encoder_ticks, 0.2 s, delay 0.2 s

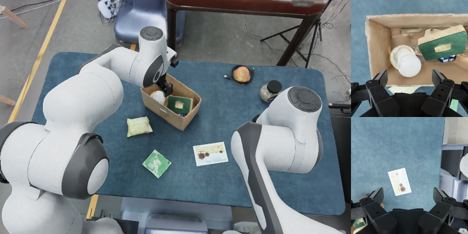R joints 1 -41 -1 -153 1 112 45, 329 -246 313, 0 3 -100, -100 0 0, 85. L joints -1 15 -14 -115 4 130 -30, 577 101 188, 0 -1 -100, -54 -84 1, 75. Camera 66 -10 1087, 40 3 -92, 10 -100 1
2057,1581,2036,309,2057,3321,2561,85,2039,2221,1884,739,2099,3523,1707,75

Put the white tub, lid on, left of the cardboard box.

2057,1581,2036,309,2057,3321,2561,85,2037,2226,1886,736,2101,3532,1705,75
